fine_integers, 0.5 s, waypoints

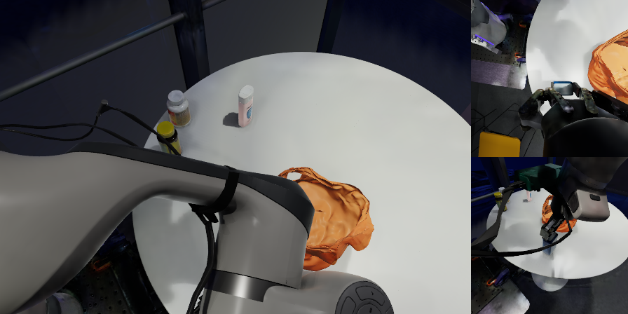R 389 -232 105, -5 31 -95, 99 13 -1, 52. Camera 286 -314 770, 30 44 -85, 83 -55 0
38921,-23162,10548,-19017,-21640,-3014,5183

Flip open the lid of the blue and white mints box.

38726,-22771,10568,-20879,-23349,-134,4041
